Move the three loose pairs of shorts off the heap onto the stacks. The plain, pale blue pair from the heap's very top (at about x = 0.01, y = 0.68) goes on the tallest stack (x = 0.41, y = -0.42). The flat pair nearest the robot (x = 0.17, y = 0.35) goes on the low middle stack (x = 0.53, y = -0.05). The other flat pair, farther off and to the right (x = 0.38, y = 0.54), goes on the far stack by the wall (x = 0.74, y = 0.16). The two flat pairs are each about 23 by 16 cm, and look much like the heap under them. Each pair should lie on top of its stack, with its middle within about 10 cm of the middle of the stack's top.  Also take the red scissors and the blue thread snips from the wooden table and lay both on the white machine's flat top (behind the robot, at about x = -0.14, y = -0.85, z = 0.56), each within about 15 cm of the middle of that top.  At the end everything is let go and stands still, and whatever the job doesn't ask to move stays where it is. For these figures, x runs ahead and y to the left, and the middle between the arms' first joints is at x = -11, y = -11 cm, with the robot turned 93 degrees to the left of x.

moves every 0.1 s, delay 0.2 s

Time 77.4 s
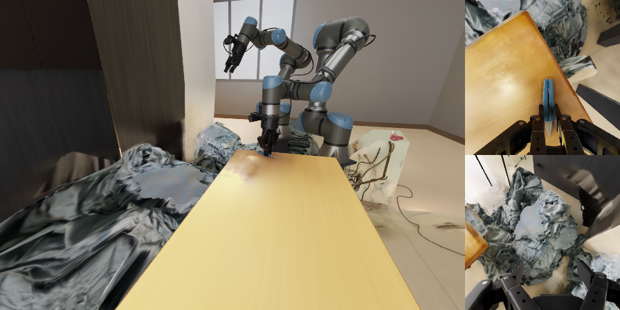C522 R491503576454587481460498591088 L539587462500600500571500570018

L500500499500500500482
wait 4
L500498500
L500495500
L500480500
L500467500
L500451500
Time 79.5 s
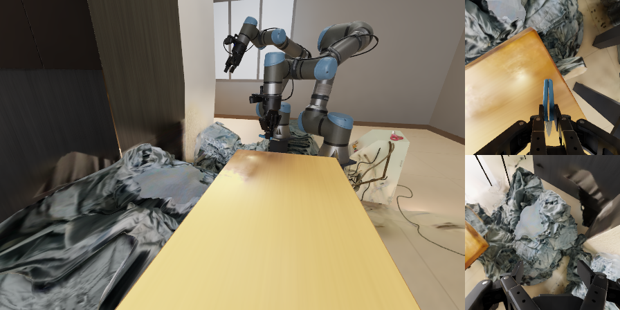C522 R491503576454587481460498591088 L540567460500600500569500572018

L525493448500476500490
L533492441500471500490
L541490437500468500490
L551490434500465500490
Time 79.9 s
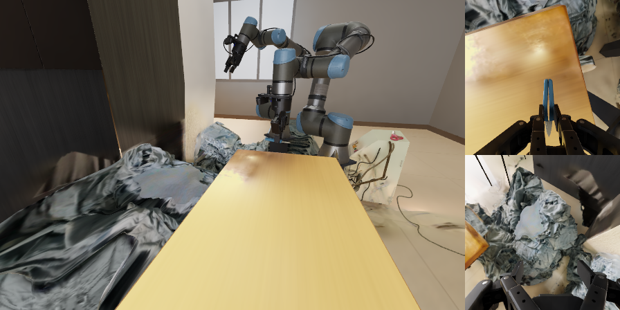C522 R491503576454587481460498591088 L547566443500600500548500588018

L560489433500463500490
L570489435500460500490
L579488439500458500490
L588488446500457500490
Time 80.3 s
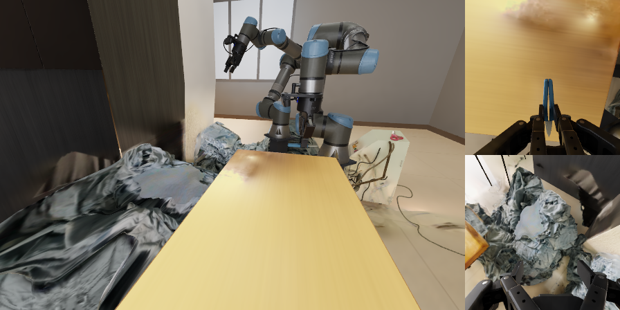C522 R491503576454587481460498591088 L566562419500600500505500600018

L594487453499456500490
L599487462499456500490
L602487472500456500490
L604487483500457500490
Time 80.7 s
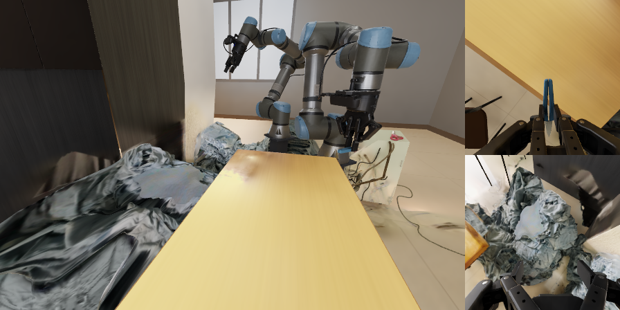C522 R491503576454587481460498591088 L598558400500600500452500588018

L603488493500457500490
L599489502500458500490
L594489511500460500490
L587489518500463500490
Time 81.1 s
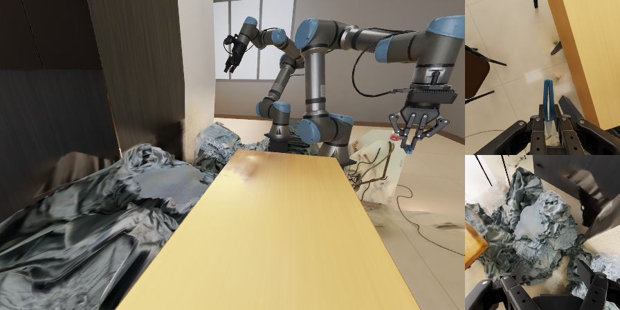C522 R491503576454587481460498591088 L636554394500600500413500550018

L580490523500466500490
L571490526500469500490
L561492527500473500490
L550493526500477500490
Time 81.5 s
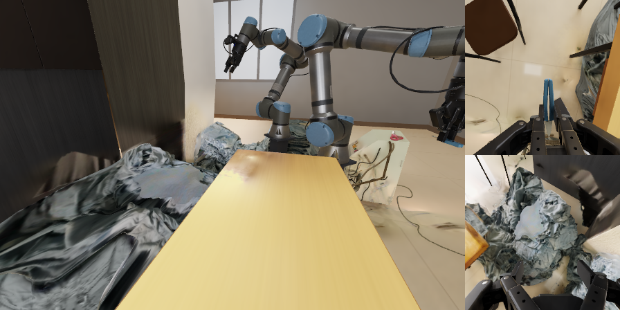C522 R491503576454587481460498591088 L668550401500600500400500506018

L539494522500481500490
L528495517500486500490
L517497511500491500490
L507498505500496500490
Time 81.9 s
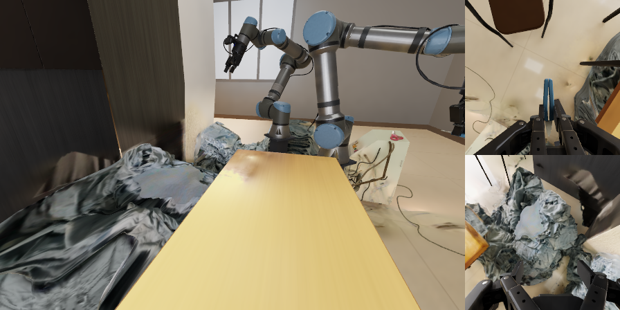C522 R491503576454587481460498591088 L684548409500600500402500479018

L502499501
hold
hold
hold
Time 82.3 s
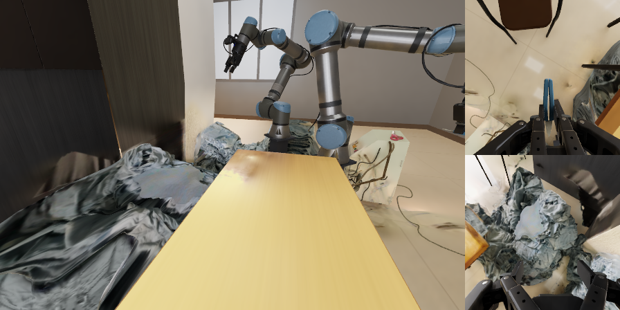C522 R491503576454587481460498591088 L688548412500600500404500472018

L504500500500499500490
L515500502500495500490
L533502506500489499490
L553503511499482499490
L570506519499476499490
L585508530499470500490
L596511543499466499490
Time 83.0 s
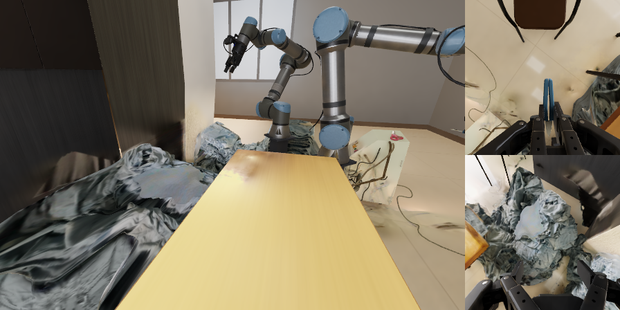C522 R491503576454587481460498591088 L702549414500600499410500457018

L605515559499462499490
L610519576499459499490
L610524595498456499490
L606528614498454499490
